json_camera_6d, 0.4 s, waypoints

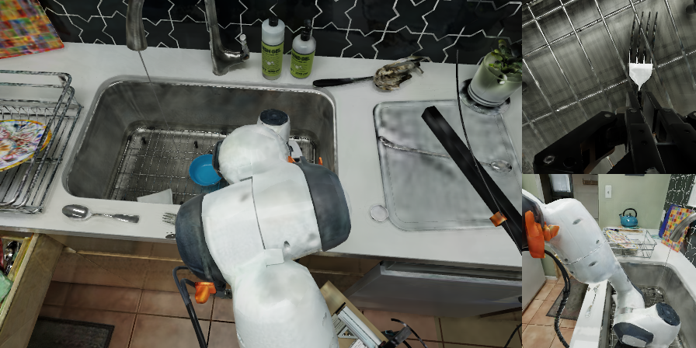R 21 55 1076, -3 55 83, -88 -41 25, 12. Camera 1012, 0 -48 -88
{"arm": {"position": [0.021, 0.055, 1.076], "rotation": [-0.481, 0.724, -0.494, -0.876, -0.414, 0.247], "gripper": 0.012}}

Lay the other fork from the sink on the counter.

{"arm": {"position": [0.031, 0.040, 1.050], "rotation": [-0.486, 0.731, -0.480, -0.874, -0.424, 0.238], "gripper": 0.000}}
